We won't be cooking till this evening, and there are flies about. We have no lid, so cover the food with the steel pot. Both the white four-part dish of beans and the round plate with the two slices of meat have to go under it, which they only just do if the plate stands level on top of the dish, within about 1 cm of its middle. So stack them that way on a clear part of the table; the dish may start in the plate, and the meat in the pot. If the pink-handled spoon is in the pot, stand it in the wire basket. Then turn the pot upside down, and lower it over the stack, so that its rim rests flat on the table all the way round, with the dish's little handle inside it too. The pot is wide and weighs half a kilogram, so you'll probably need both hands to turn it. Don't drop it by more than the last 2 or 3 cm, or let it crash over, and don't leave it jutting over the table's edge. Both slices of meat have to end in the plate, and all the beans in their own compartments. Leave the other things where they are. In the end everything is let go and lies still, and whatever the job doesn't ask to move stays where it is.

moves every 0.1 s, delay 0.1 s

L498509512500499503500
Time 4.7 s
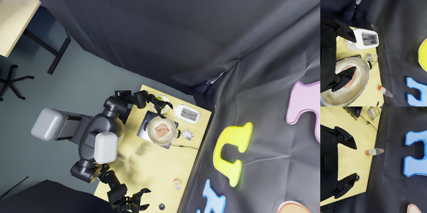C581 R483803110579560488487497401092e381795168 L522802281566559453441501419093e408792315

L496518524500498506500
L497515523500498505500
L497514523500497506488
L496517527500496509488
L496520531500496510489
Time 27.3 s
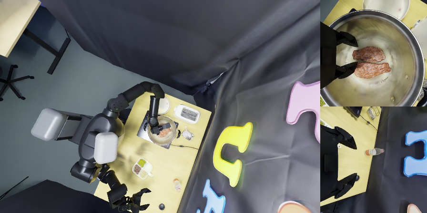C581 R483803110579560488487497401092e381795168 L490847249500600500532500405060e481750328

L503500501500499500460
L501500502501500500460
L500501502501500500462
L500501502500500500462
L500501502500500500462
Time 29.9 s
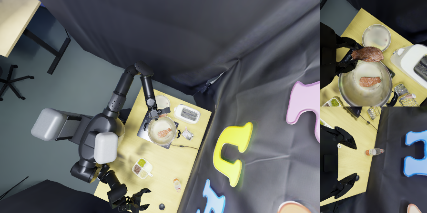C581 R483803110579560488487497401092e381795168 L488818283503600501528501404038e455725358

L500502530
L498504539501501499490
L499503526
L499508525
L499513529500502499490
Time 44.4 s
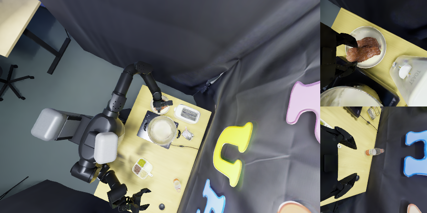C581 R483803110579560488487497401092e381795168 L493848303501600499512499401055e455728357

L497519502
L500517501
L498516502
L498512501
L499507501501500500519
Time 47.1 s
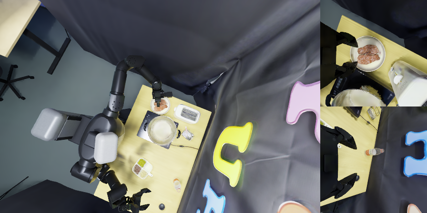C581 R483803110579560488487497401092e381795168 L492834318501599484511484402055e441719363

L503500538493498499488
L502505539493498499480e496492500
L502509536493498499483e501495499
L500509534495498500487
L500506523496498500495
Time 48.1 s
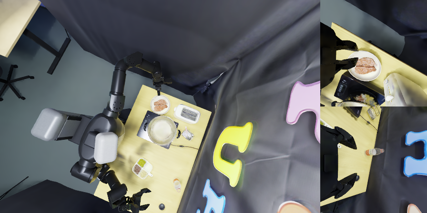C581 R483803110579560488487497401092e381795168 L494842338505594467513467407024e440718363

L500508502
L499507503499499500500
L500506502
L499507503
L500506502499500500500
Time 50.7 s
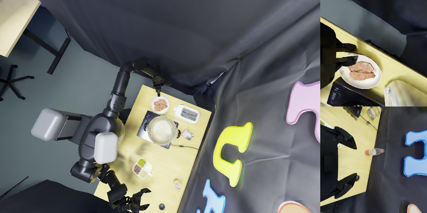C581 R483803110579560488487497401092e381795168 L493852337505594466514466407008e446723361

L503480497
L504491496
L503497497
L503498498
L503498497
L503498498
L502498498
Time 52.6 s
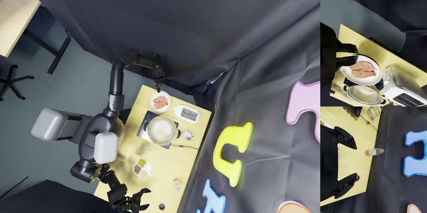C581 R483803110579560488487497401092e381795168 L493819338503591458515458410007e435713364

L503490502e499491499
L498502505
L498501504
L500501504
L500501504
L500501503
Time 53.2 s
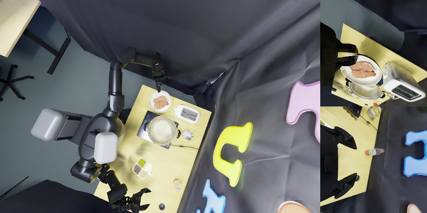C581 R483803110579560488487497401092e381795168 L494817338504591458514458410007e433710364

hold
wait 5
L497496486499500500494
L493491472498500500494
L494492475
L493494476498501500494
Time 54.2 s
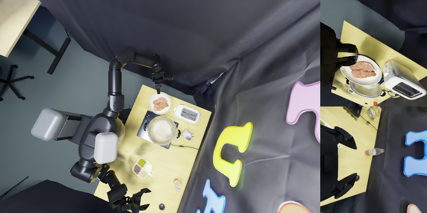C581 R483803110579560488487497401092e381795168 L493815331504590457514457411007e431709364

L493495470
L490494461497501501494
L493496475
L493498476
L492498470499500500494
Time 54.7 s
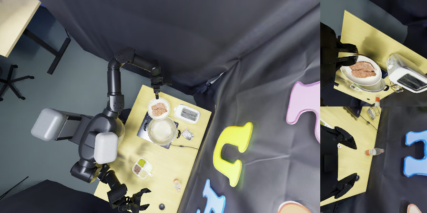C581 R483803110579560488487497401092e381795168 L490813319504590456514456411007e430707364

L488497460497501501494e501492498
L491499475e503493498
L491500476
L492500469500501500494
L488499459498503501494
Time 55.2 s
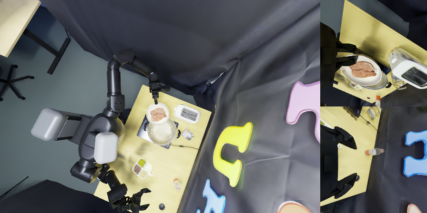C581 R483803110579560488487497401092e381795168 L487812304504589455514455412007e430706363

L491499473
L492499473
L492500468500501500494
L488499459499503500494
L491499473499503500494e510500498
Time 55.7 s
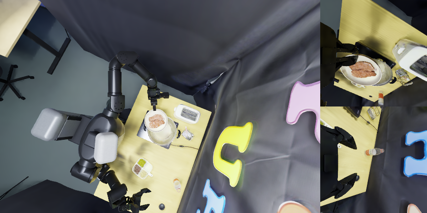C581 R483803110579560488487497401092e381795168 L484813289503589455512455412007e433707363

L491499473e512501498
L491499468499502501494
L487498459498503501494
L492499473
L491499473499503501494
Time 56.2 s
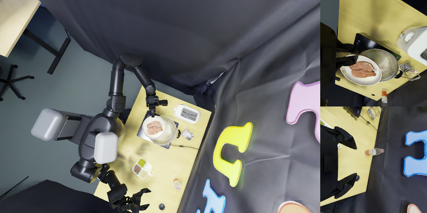C581 R483803110579560488487497401092e381795168 L480812275501588453509453412007e440711363

L491500468
L488498459499503500494
L490498473
L490498473498503501494
L491500468
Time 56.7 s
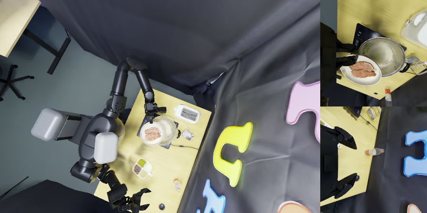C581 R483803110579560488487497401092e381795168 L478813262500589454508454411007e448718361

L488498460499503501494
L489498473
L491498472
L492499468499502500494
L487498459498504500494
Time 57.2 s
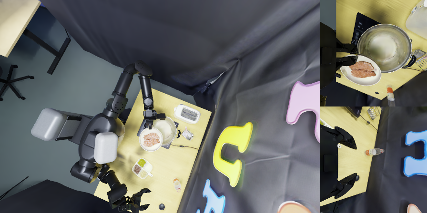C581 R483803110579560488487497401092e381795168 L475813247499589454506454411007e458727356

L490498473
L490498473
L491499469500502500494
L486498460499504500494
L490498473499503500494e512527481
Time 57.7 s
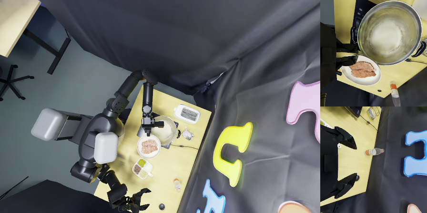C581 R483803110579560488487497401092e381795168 L471812231498589454503454411007e468739346

L491499474e510528479
L492500468499502500494
L488498460498503501494
L492498474
L493498474499502500494
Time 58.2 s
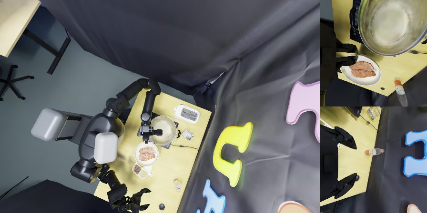C581 R483803110579560488487497401092e381795168 L467812218496588453501453411007e476753333

L492500468
L488499461499503500494e509527459
L491499474499503500494
L492498474
L493498468500502499494
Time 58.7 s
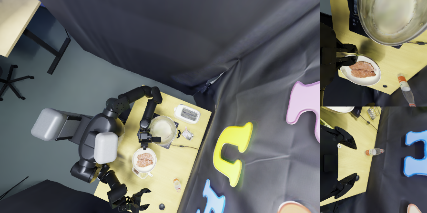C581 R483803110579560488487497401092e381795168 L465813204495589454500454411007e479761318

L488497461499503500494
L492498474
L493504476500502500494
L493510471
L490511464499503500494
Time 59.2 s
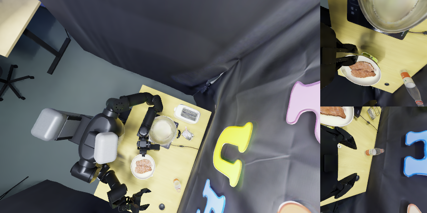C581 R483803110579560488487497401092e381795168 L462814189494589454497454411007e481766304

L492506477
L495514483
L495524482500502499494e499503484
L492532481500503500494e497506481
L494520488
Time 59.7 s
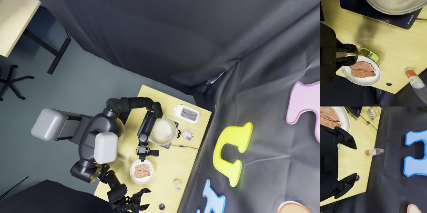C581 R483803110579560488487497401092e381795168 L459824179492588454495453412007e481769294

L497522493
L496529492500502499494
L494537493501503500494
L494524495
L497523497
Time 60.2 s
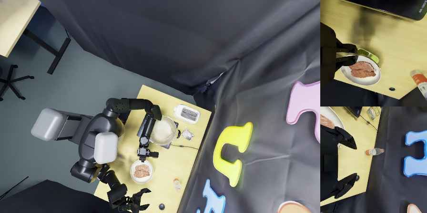C581 R483803110579560488487497401092e381795168 L459837176492589455493454411007e478772290

L497529496
L496526499e489511498
L495519500e490510499
L497515497
L499512497
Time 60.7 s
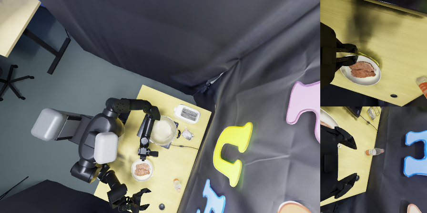C581 R483803110579560488487497401092e381795168 L459849175492589455493454411007e475775289

L497510498
L496505498499502500514
L496501498499502500513
L497500499500501500511
L498500500500500500505
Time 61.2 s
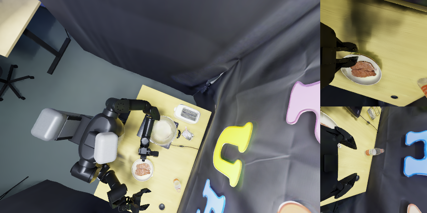C581 R483803110579560488487497401092e381795168 L459851175491588454492453412017e474776289

L498500500
hold
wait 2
L500495503
L501490506
L503477510
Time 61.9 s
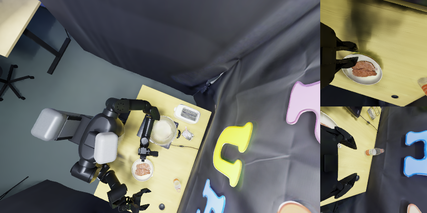C581 R483803110579560488487497401092e381795168 L458849176491588454491454412019e475776290

L505464511
L504473505
L503490500e498502504
Le496504501
hold
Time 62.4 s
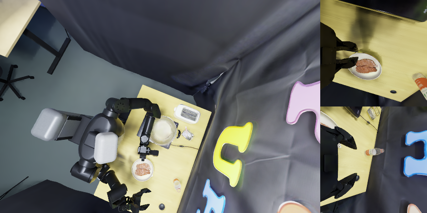C581 R483803110579560488487497401092e381795168 L459841179491588454492453412019e476774294

hold
hold
L507485508501497499500
L512470516501494499500
L518462525501489498500
L521462533502486498500
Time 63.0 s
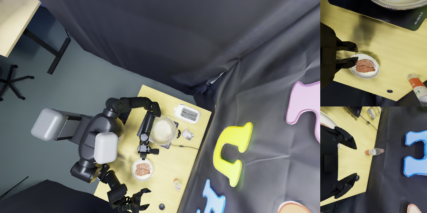C581 R483803110579560488487497401092e381795168 L463832185497590456499456410019e476773299

L517471534502488498500
L514480532501490498500
L512485532501491499500
L507492519501495500500
L509494520501494499506
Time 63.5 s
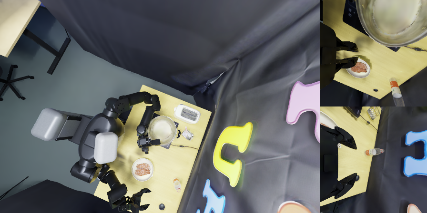C581 R483803110579560488487497401092e381795168 L470822200506591459513458410019e476770311

L511493528502492499506
L513492535502490499505
L508495521501494499500
L507498522501494499500
L510497529501492499500e499486521
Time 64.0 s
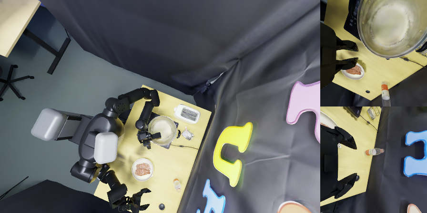C581 R483803110579560488487497401092e381795168 L475819212513592462524460412024e475766320

L512498536502491499500e498482526
L507498522502495499500
L506499522502494499505
L508500530502492499505
L510501537502491499500
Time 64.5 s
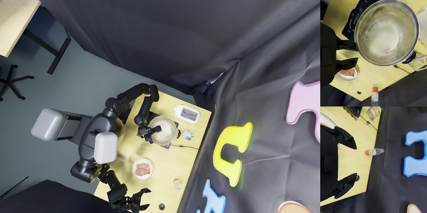C581 R483803110579560488487497401092e381795168 L480818227520592468536462414028e473761330

L506500523501494499500
L506499522501494499500
L507500530502492499500
L510500537502490498500
L506499522501494499500
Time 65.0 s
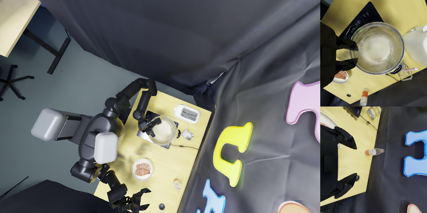C581 R483803110579560488487497401092e381795168 L484818242526593473547464419029e468755340

L503499523501495500506
L505499530501492499506
L506499538503490498505
L502500523502494499500
L494501523501494500500
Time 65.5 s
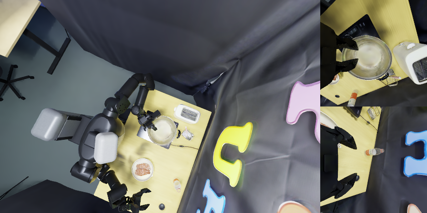C581 R483803110579560488487497401092e381795168 L487817255531593480555465424034e463747348

L491500529501492499500
L489501532503492500500
L490501523502495501500
L489505515501496500500
L488507511501496500500
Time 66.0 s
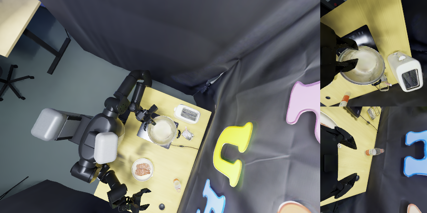C581 R483803110579560488487497401092e381795168 L484817266536592485562464431034e459744352

L484510509501497502500
L488508507501497501500
L490507506
L491506505501499501500
L494504504
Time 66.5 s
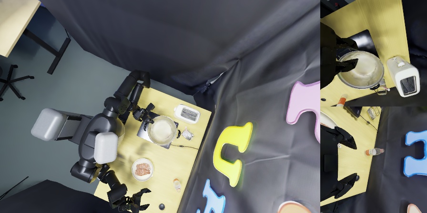C581 R483803110579560488487497401092e381795168 L479820269536592487566465433034e457747352

L494505504501498500500
L494504504
L493505503
L495504503500499501500
L498502502
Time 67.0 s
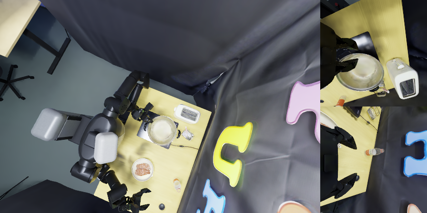C581 R483803110579560488487497401092e381795168 L477821271536593489567466434034e456749352

hold
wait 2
L500507499
L501514497500499500500
L502518496
Re494498493 L504519495
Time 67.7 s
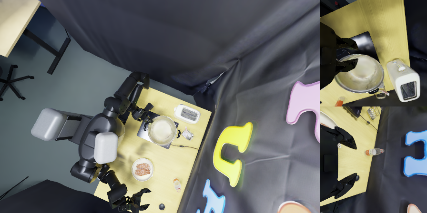C581 R483803110579560488487497401092e381795167 L478826270537592489568466435034e456751351

Re492498492 L504516496
L504511497
L503506497
L502504498
L502502498500500500465
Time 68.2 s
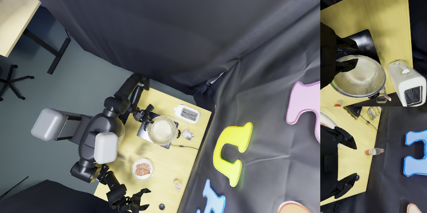C581 R483803110579560488487497401092e380795166 L479831269536593489568466435034e456754349

Re495499495 L501500498500500500465
Re495499495 L501499498500500500475
L500501500500500500492
L500501501500500500492
L500501501500500500492
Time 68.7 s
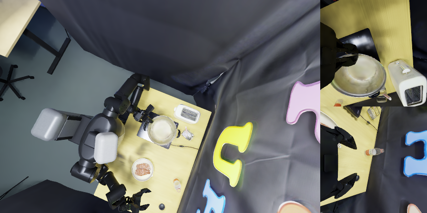C581 R483803110579560488487497401092e379794165 L479831268537592489568465435008e457752350

L502501504501504500493
L505501507501508500493
L511500512501513500493
L515500516501516500493
R513497508500496497500 L516500517501514500493
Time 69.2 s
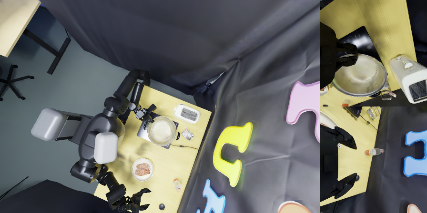C581 R483803110579560488487497401092e379794164 L482831270533592481555465424008e456740354

R525494517501491495500e503499496 L516500516502511499493
R531493521502489494500e505498493 L516500514502510499493
R519494510500494496500 L511500511501506499493
R519494512499494496494 L512500510501506499493
R525492519499492495494 L513500508501509500493
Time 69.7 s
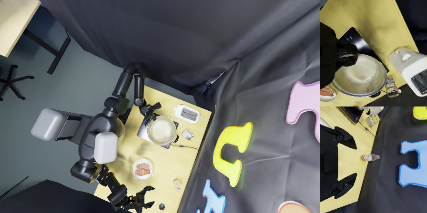C581 R493801117585553500501498400092e380794163 L487831274530592476540465415008e453724359

R529491523500490495495e506497491 L515500508501511500493
R519494515500494497500e501496488 L512500507501507499493
R517493512499495497500 L512500506501506499493
R522490521499492495500 L513500505500509499493
R527488525500490494500 L516500506500511499493
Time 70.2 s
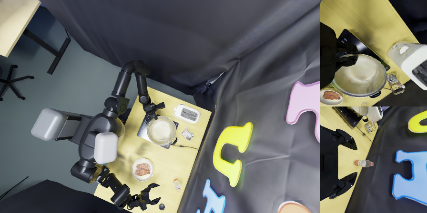C581 R505797127588547511514497401087e383793160 L492831276525592472525465410008e452720359

R518493517501494497500 L512500506501506499493
R516492517501494496494e504497491 L512500505501506499493
R520488523501492495494e504496490 L513501504500509500493
R523488525500492495494 L516500504500511500493
R516490516500495496500 L512500503501507499493
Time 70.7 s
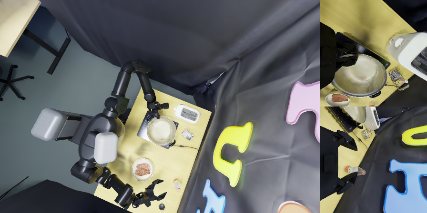C581 R515792139589540523527496404082e387792158 L497831278520593468510465407008e452719359

R514491518502494496495 L513500502501507499493
R518488524503493495500e507497494 L513500501500510499493
R522485530503492494500e509496493 L516500501500511499493
R513491517501495496500 L512500501500506499493
R512491518502495496495 L512500500500506499493
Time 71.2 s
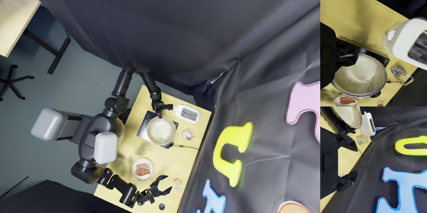C581 R522787150588532535537498407078e391791156 L502831278516593465496465406008e455722358

R515488525505493496495 L513501499500510500493
R518484532506491495500e514496497 L516500498500512499493
R512489519503495496500e507496493 L511500499500507499493
R511492518505496498494 L511500499500507499493
R513491527509494499494 L514500498500510499493
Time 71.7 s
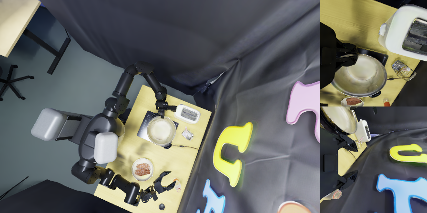C581 R528783161586524546546503411073e396790156 L506831278510592463481465408008e458727356

R516488533510492498495 L516500496500511499493
R514494532512493501492e516495498 L515500495500510499493
R513499532515493505494e516494497 L514500496500510500493
R508510526514495510491 L509500497500506500529
R505514522513496512493 L505500498500501499529e501508498
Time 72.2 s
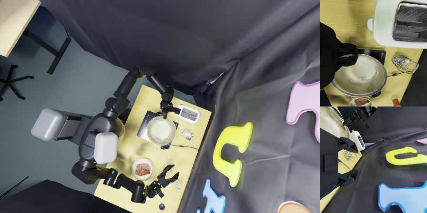C581 R533783177578517560555526421063e403788157 L512831276503592462466465413011e463732353

R501520519511497514491 L502493502499499499524
R498523516510497515494e508494493 L502484505498498499509
R493526514509497515493e505494490 L498478509493494498500
R490531510506498517495 L493478512489490498500
R487530511505498517493 L483486518490488499500
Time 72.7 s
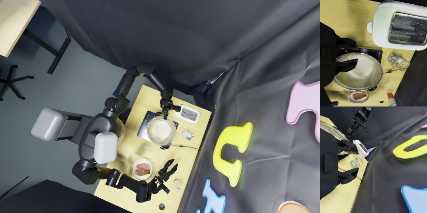C581 R530797185568528567547554430053e408786156 L513823278510588453473457414035e458725356

R486526512505497516495 L477492518490488499500
R491516507503498510500e503495492 L480498513494493500500
R489515507503498509495e501495490 L480501512495494500500
R483522506503498513500 L480497509491491499500
R486519506502498511500 L479500512494493500500
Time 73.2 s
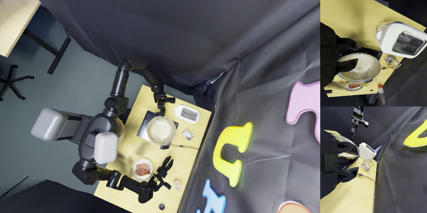C581 R522809189557539572534569436046e410784154 L505819284522579442486444418035e448708360

R486515507502498510495 L479502511494493500500
R480518509503497513500 L479500509491491499500
R484515507503498511500e502494490 L479502510493492500500
R484513507502498511500e502493488 L478503510492492500500
R479518505501497512500 L479501509491491499500
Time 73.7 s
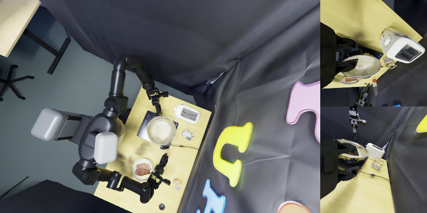C581 R513818193545547576522577440042e411783153 L498819288533569436495434425035e441701360

R483513506501497509500 L479504509494493501500
R486509505501498507495 L481504507493493500500
R488507505501498507495 L483504506492492499500
R490506505502498506500e502494492 L479507506493492500500
R495502503501499503500e500494489 L486504502495496500500
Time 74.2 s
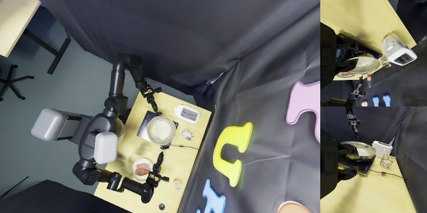C581 R504823197534550579513581443038e412782151 L490820292544560433503425434035e439702361

R495504498499500503500 L491506499496497501500
R497502501500500502500 L496507498496497499500
R498500502501500502500 L496508498496496499500
R498500502e500494490 L496507498497497500500
R499500501501499501500e499492487 L496506498497498500500
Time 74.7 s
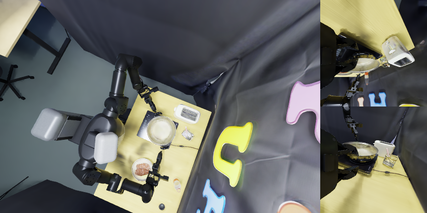C581 R502824198532551580510582444038e412780149 L487824292548556433507421439035e441706362

R497504498 L497505498497498500500
R498501501500500502500 L497505499497497500500
L498504499497497500500
Re500495492 L498503499
Re499494491
